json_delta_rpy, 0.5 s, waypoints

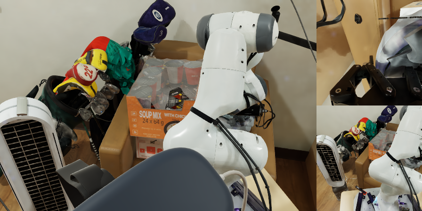R 383 -464 55, -2 -36 -93, 68 68 -27, 50. Camera -429 326 1045, 70 -28 -66, -38 -93 0

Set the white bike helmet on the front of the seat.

{"arm": {"position": {"x": -4.3, "y": -1.8, "z": 14.0}, "rotation": {"roll": -0.7, "pitch": 0.0, "yaw": -0.9}, "grip": 0.00}}
